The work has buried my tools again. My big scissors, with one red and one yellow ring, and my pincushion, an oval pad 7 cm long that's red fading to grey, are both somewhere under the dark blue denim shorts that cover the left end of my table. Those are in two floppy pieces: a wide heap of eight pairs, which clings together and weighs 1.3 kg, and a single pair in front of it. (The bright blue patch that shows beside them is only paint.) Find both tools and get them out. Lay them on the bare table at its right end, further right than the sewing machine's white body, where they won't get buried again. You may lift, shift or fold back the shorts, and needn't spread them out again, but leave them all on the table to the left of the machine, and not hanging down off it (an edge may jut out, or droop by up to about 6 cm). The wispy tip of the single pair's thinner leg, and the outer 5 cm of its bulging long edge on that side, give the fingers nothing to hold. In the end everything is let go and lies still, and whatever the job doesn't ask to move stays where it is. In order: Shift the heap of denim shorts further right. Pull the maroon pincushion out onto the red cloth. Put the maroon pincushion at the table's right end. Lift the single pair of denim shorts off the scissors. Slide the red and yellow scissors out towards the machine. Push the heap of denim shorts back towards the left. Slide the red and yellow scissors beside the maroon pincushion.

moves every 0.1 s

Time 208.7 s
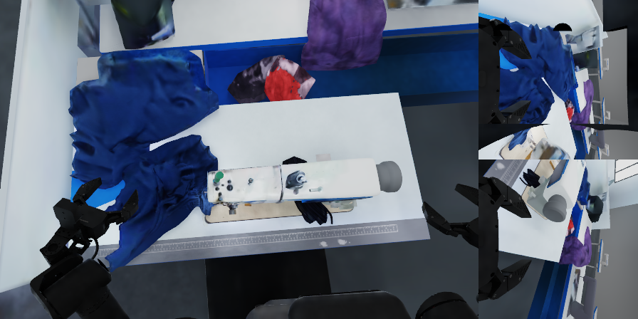C577 R644699273466559573590497544108e619675153 L416703281524560577595501469108e444687166

L499500500e498499499
L495499500499500502500e493495498
L489499501498501505500e485490496
L485498502497501506500e477484494
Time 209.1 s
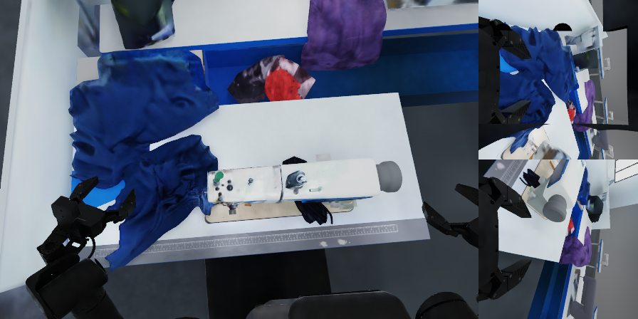C577 R644699273466559573590497544108e619675153 L413702282522561576595505468108e440684165

L482498503496501508500e472478493
L480497504495502510500e467472494
L480496507495502510500e463467496
L480495511494503511500e461461500
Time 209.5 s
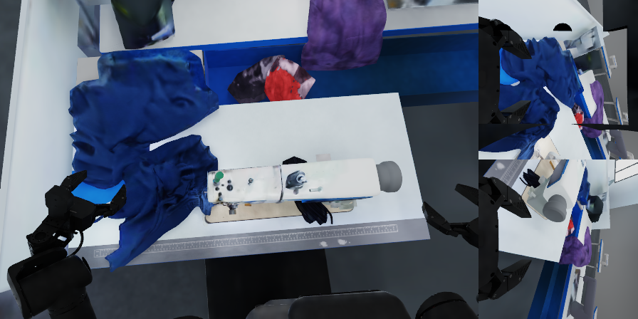C577 R644699273466559573590497544108e619675153 L406700286515568572592516465108e426672164

L482495514493504513500e460456505
L486495518494505513500e461452511
L492497522494505512500e463449517
L497499526493505512500e466448526
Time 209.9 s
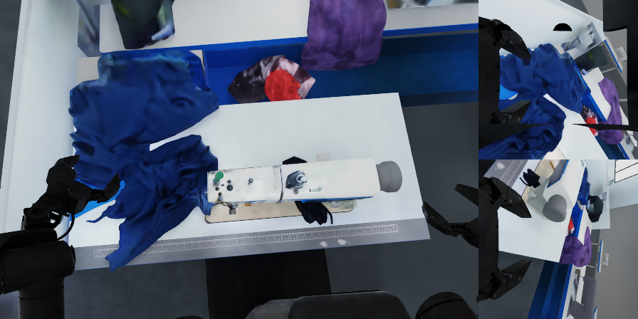C577 R644699273466559573590497544108e619675153 L402697295507575566586529458108e411653171

L504501530493507513500e470448535
L511505532493507512500e476450541
L519510533493507511500e483453547
L526514534493508510500e489458553
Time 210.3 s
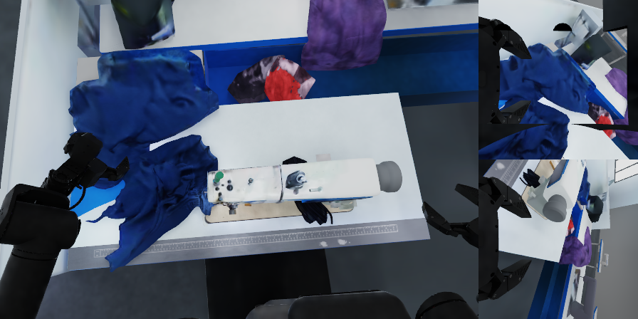C577 R644699273466559573590497544108e619675153 L408699309500580560575539447108e403633188

L533519533494508509500e496464556
L538523530495508509500e502471557
L544527526495508507500e508477557
L545528522495508507500e512482555
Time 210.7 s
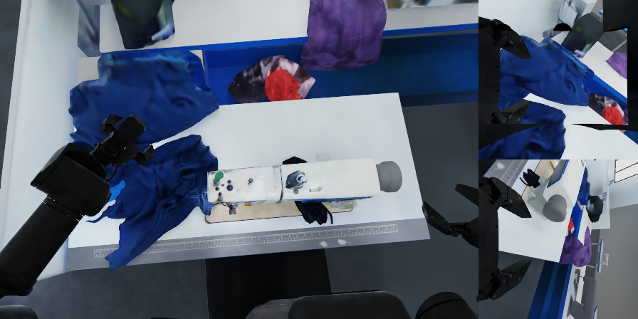C577 R644699273466559573590497544108e619675153 L425707321497583555564544437108e405622211

L545529518495507506500e516489552
L545529514495507504500e518494547
L541527510496506504500e518497541
L537524507497505503500e517499534
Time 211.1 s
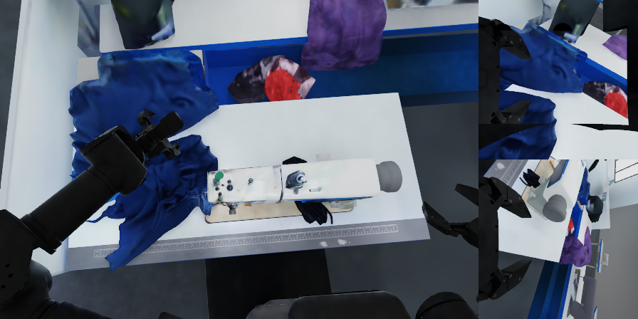C577 R644699273466559573590497544108e619675153 L443717326496586551555544429108e412619228

L531520503498504502500e515501526
L522515502499502502500e511502519
L513510500e507502511
L505504500e503501505
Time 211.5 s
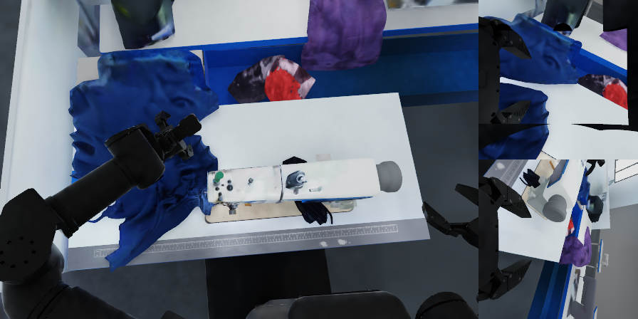C577 R644699273466559573590497544108e619675153 L451722326496586550552545427108e416619235

hold
hold
hold
hold
L500503500500501500460
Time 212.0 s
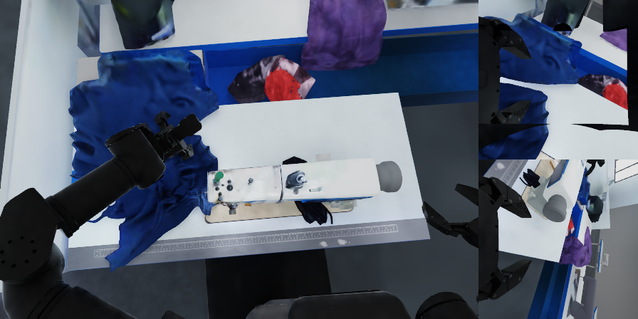C577 R644699273466559573590497544108e619675153 L451723327496586550552545427106e416619236

L500505499500501500460
L500507498499500500460
L500505499499500500460
L500504500500500500460
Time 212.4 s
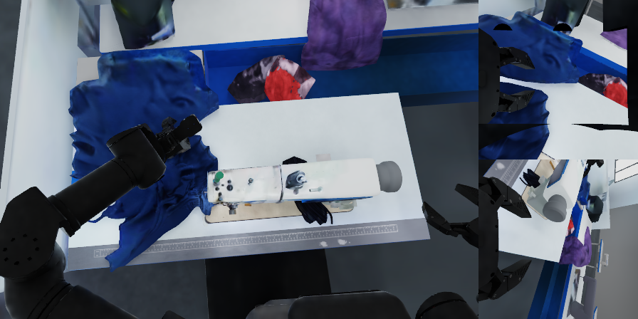C577 R644699273466559573590497544108e619675153 L451724326496587550552544427056e417620236

L500505499500500500460
L500506499500500500460
L500505499500500500465
L499505499500500500477
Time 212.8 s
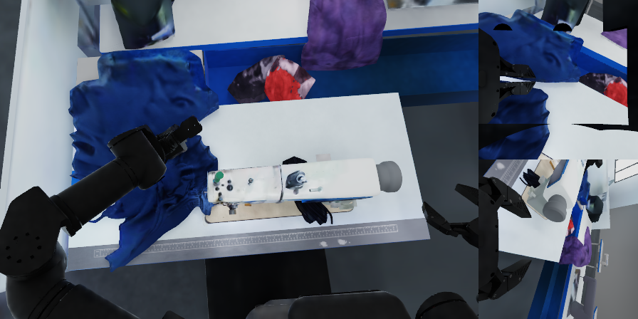C577 R644699273466559573590497544108e619675153 L451726326496587550552544427005e417620236

L500505500500500500491
L499506500
L500504499
L500505499
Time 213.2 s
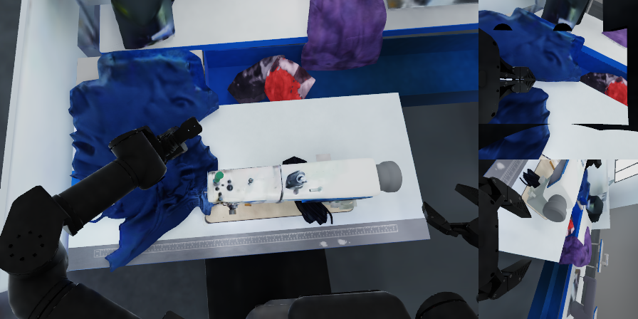C577 R644699273466559573590497544108e619675153 L451728326496587550552544427000e417621236

L500505499
L500506499
L499504500
L500505500
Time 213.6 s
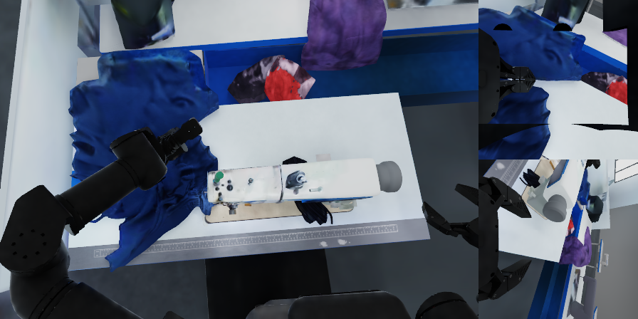C577 R644699273466559573590497544108e619675153 L451729326496587550552544427000e417622237

L500505500
L500504499
L500504500
L500505500
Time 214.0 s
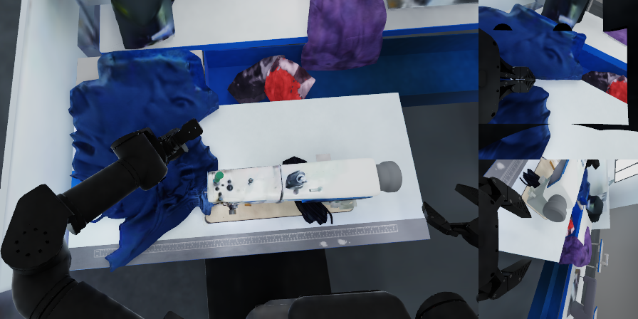C577 R644699273466559573590497544108e619675153 L451731326496587550552544427000e417623237

L500505500
L499505500
L500505500
L500506499
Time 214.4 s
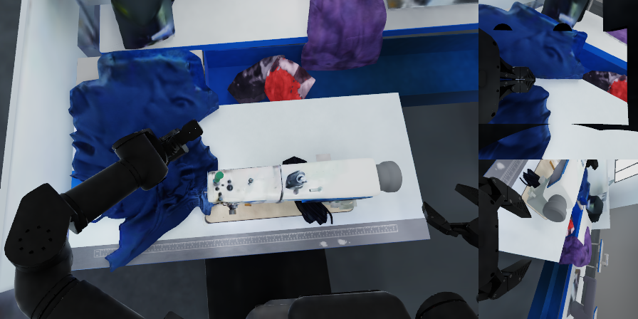C577 R644699273466559573590497544108e619675153 L451733326496587550552544427000e418624238

L500506499
L499505499
L499505500
L500505500
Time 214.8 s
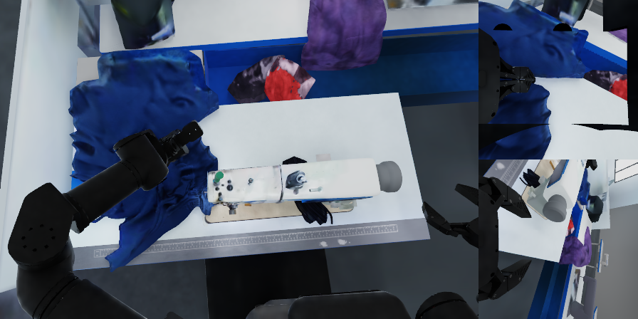C577 R644699273466559573590497544108e619675153 L451734326496587550552544427000e418624238

L500506500
L500506500
L500500500
L500500500500500500500
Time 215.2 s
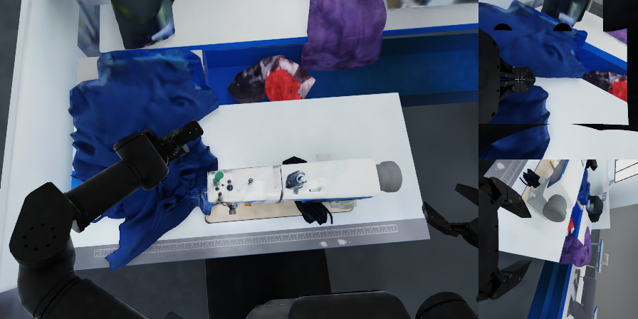C577 R644699273466559573590497544108e619675153 L451734327496586551552545428000e418625238

L500502500
L500502499
hold
L500500501
L500499503
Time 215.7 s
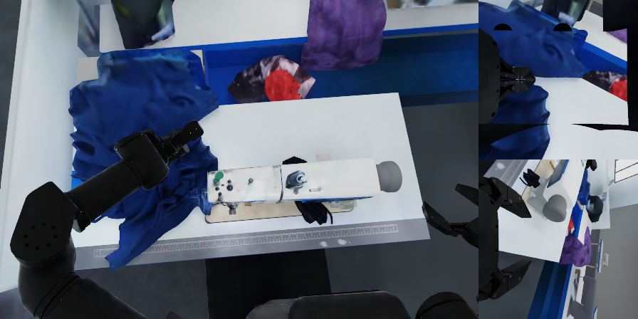C577 R644699273466559573590497544108e619675153 L451735327496586550552545427000e419625239

L499499510
L497498518
L495498523
L494498525
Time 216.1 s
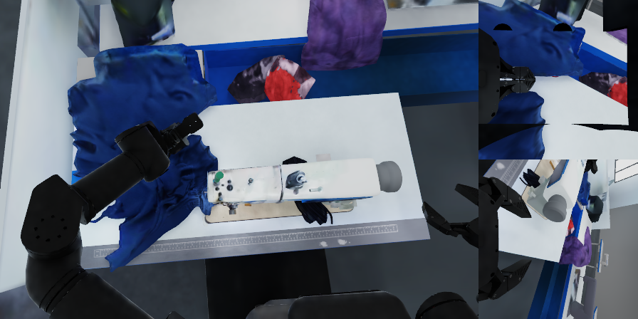C577 R644699273466559573590497544108e619675153 L451735333497587550552544427000e422625242

L494498526
L494498524
L492498517
L490498514
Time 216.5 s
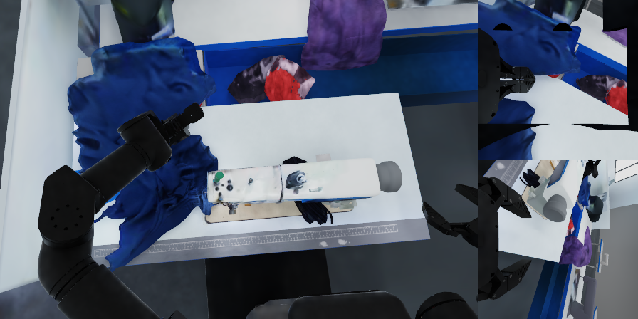C577 R644699273466559573590497544108e619675153 L453735340498587550552543426000e426626246

L488498514
L488498514
L487498512501498502500
L486498510501498502500
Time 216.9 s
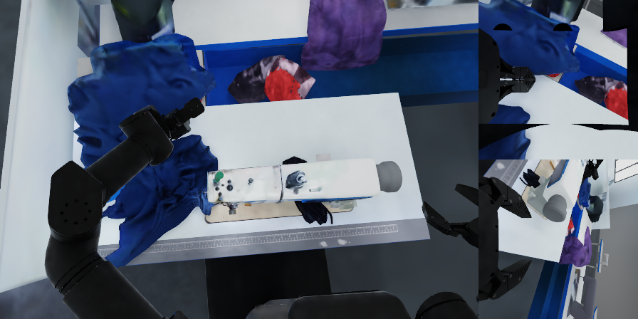C577 R644699273466559573590497544108e619675153 L453735344499587549552543426000e428627248

L485498509501498502500
L484498509501498503500
L484498509502498503500
L483498509502498503500
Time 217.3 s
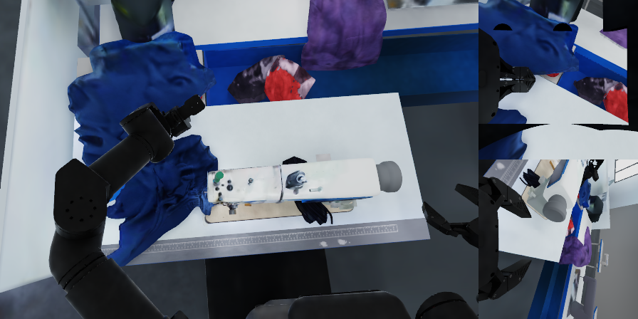C577 R644699273466559573590497544108e619675153 L454735346500587550552543426000e430628250

L483498507501498503500
L483498505501498503500
L483498503501498503500
L483498503501498503500
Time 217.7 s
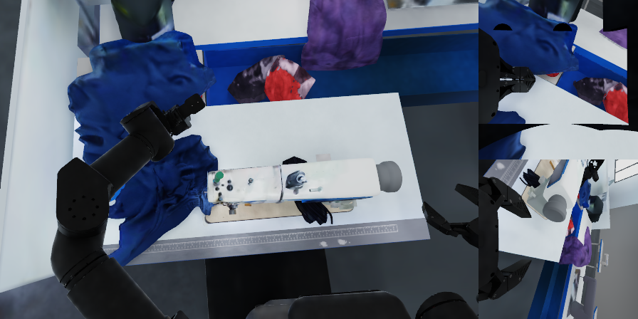C577 R644699273466559573590497544108e619675153 L454735347500587550551543426000e431628250

L483498503501498503500
L483498503501497503500
L483498503501497503500
L483498503501498503500
L483498503501498503500
L483498503501498503500
L483498503501497503500
L481497504501497503500
L479496506501498503500
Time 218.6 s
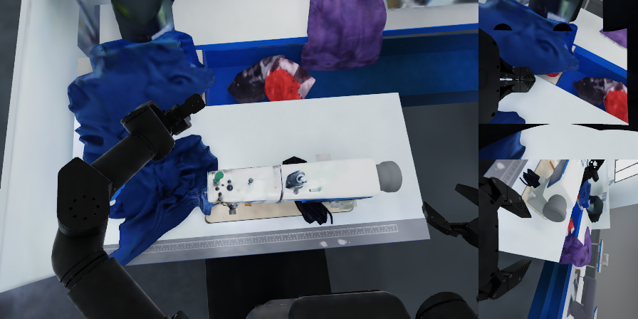C577 R644699273466559573590497544108e619675153 L454735347500587549551542425000e431628250

L474494509502498503500
L468492512502497503500
L470495508501497503500
L474497506501497503500
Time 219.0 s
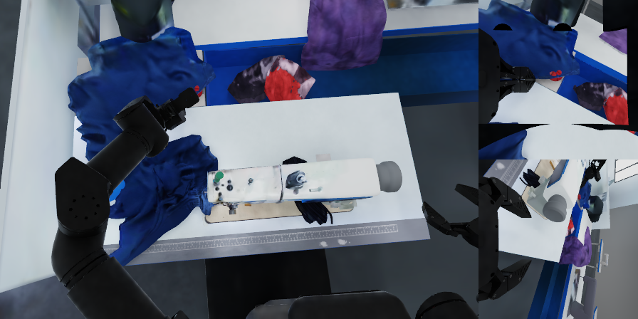C577 R644699273466559573590497544108e619675153 L449732351499586551552544427000e431628250

L477501503500498503500
L479502504499498503500
L481503502
L486505499
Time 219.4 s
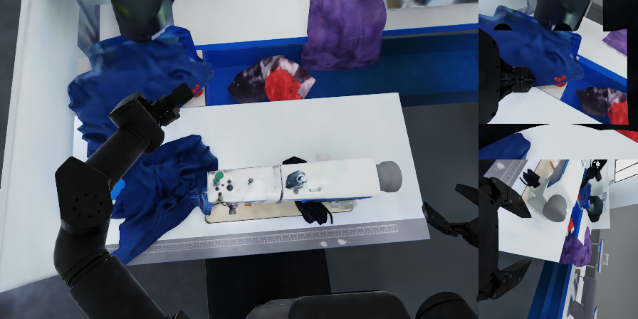C577 R644699273466559573590497544108e619675153 L444731354497586551552545427000e432628251

L490504499
L490504500
L489503501
L487503501
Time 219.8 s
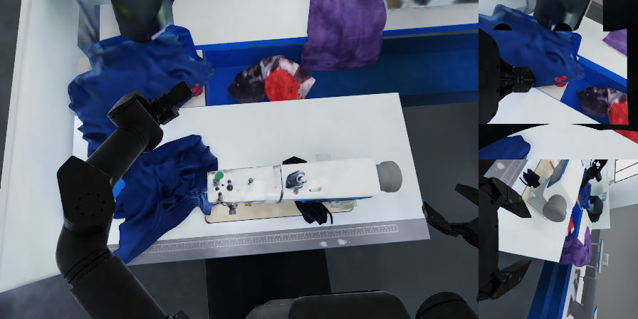C577 R644699273466559573590497544108e619675153 L444731355498586550552544427000e432628252

L487503499
L487503498
L487503498
L487503498
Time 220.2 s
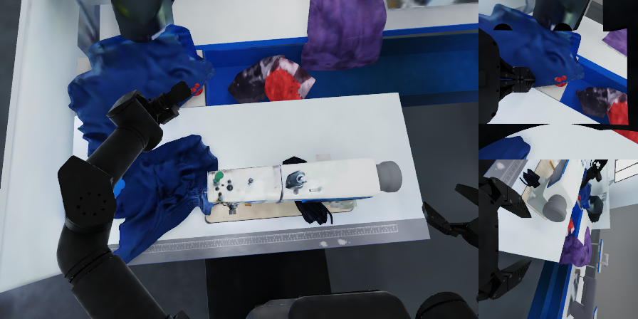C577 R644699273466559573590497544108e619675153 L444731355498586551552544427000e433629252

L487503498
L487503498
L487503498
L487503497
L487503497
L488505496
L489507495
L491511492
L492515489
L493517483
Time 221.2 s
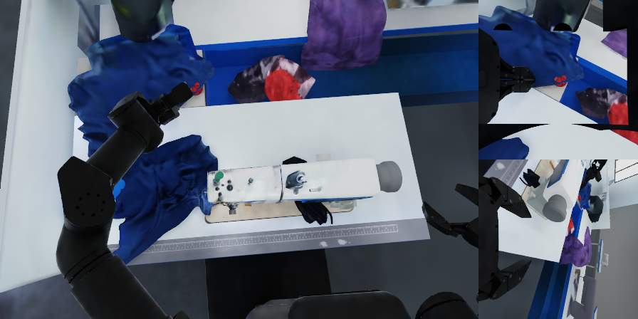C577 R644699273466559573590497544108e619675153 L444731356498585553552546428000e432629251

L495518476
L496518468496499501500
L497518463495500500500
L498518461495500500500
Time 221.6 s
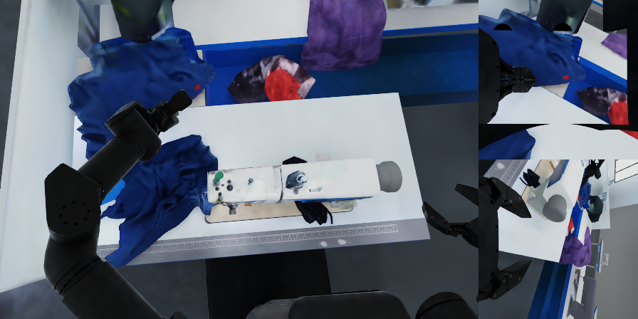C577 R644699273466559573590497544108e619675153 L443731350497583555552548430000e427627247

L500518460495500501500
L502518460494500500500
L503518462494500500500
L502518469495500500500
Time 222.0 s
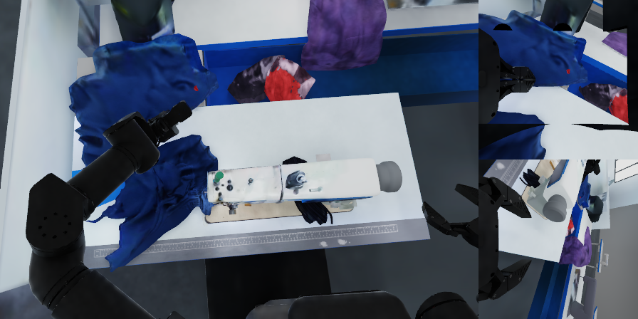C577 R644699273466559573590497544108e619675153 L444732341496584554552548429000e422626242

L502518471495500500500
L498511479497500500500
L500505484
L501505485
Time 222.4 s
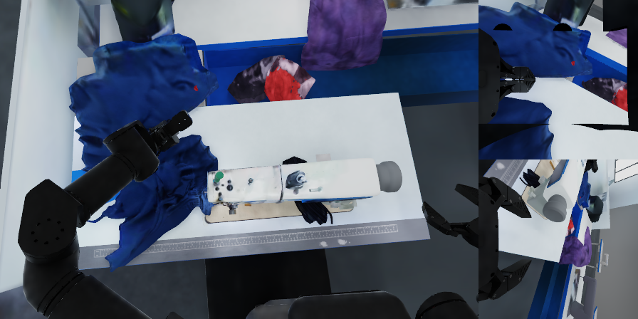C577 R644699273466559573590497544108e619675153 L443735335496585552552546428000e420626240

L501505487
L501505489
L501506489
L500506489
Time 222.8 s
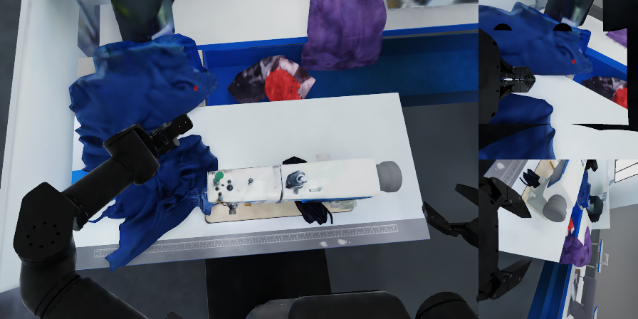C577 R644699273466559573590497544108e619675153 L444735333496585552552546428000e418626238

L500506488
L500506489
L500506491
L500506493
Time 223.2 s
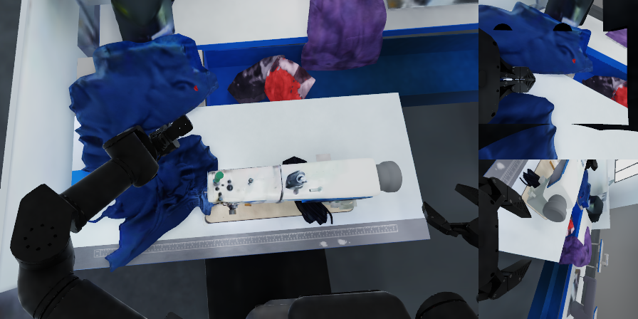C577 R644699273466559573590497544108e619675153 L444735332497585552552546428000e418625238

L500506493
L500506493
L500506493
L500506493
L500506493
L500506493
L501503494498499500500
L502500494498497499500
L506495498499494496500
L510489503500492494500
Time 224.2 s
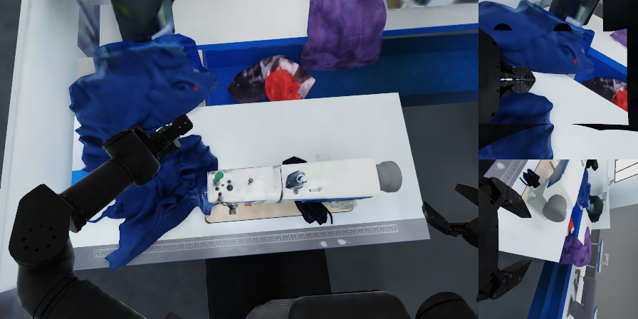C577 R644699273466559573590497544108e619675153 L445734330496586550558543431000e418625238

L515487509501489493500
L519488512501487492500
L522493516501486491500
L521496518502485491500
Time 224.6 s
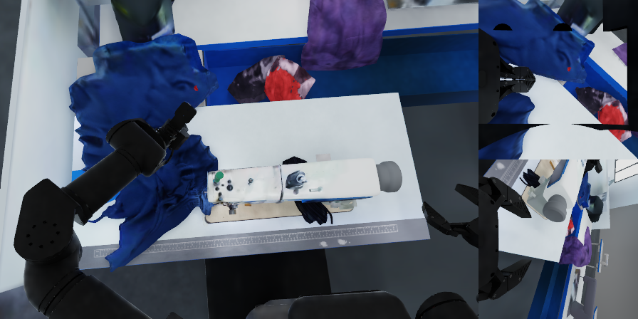C577 R644699273466559573590497544108e619675153 L453730335496586550576535445000e421626241

L522499517502484491500
L523500517501484491500
L523500517501484490500
L522499518502484490500
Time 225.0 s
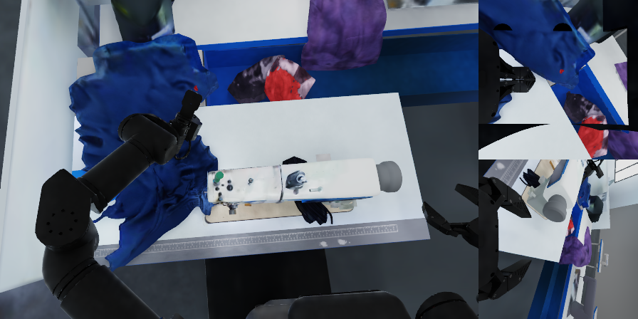C577 R644699273466559573590497544108e619675153 L462730341496586551591524465000e426630246

L521500517502484491500
L523500517501485491500
L523500517501485490500
L522499518502484490500
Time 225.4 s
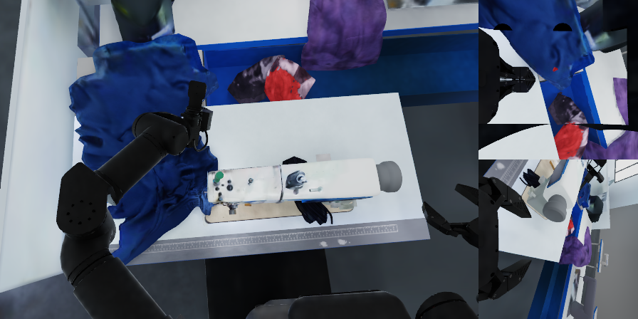C577 R644699273466559573590497544108e619675153 L471729348496586551599512488000e431635250

L522500517501484490500
L523501515501485491500
L513500510501490495500
L511502508501492495500
